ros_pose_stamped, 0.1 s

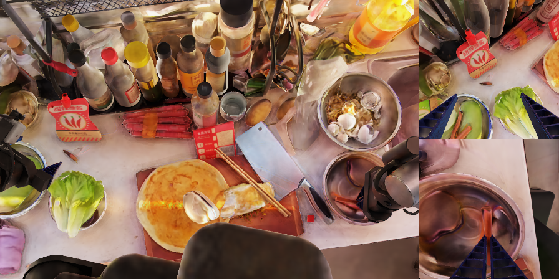R 279 -315 54, -10 -1 -100, -100 -2 10, 8. L 242 417 199, 52 -22 -83, -38 -93 1, 103. Camera 137 27 1096, 21 4 -98, 18 -98 0
right_pose: {position: {x: 0.2787, y: -0.3149, z: 0.0543}, orientation: {x: 0.712, y: -0.700, z: -0.031, w: 0.037}}
right_gripper: {position: 0.0078}
left_pose: {position: {x: 0.2419, y: 0.4174, z: 0.1992}, orientation: {x: 0.938, y: -0.182, z: 0.288, w: 0.060}}
left_gripper: {position: 0.1034}

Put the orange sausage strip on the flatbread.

right_pose: {position: {x: 0.2820, y: -0.3066, z: 0.0997}, orientation: {x: 0.713, y: -0.700, z: -0.029, w: 0.033}}
right_gripper: {position: 0.0000}
